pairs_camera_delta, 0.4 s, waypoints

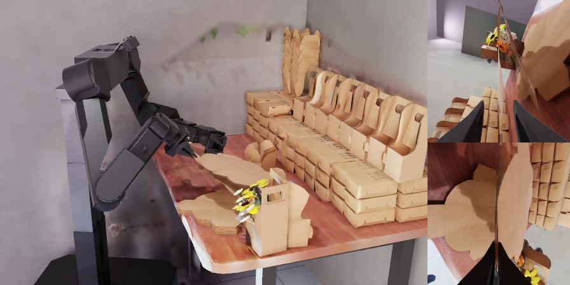R -69 45 1728, 69 61 38, 70 -70 -15, 3. L 30 29 1939, 31 32 -90, -25 94 25, 35. Camera 835, 0 -94 -34

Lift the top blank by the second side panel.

R: position x=+0 y=+0 z=+0 grip=-3 | L: position x=+8 y=+7 z=-6 rotation rx=-1.3 ry=+0.1 rz=-0.4 grip=-1
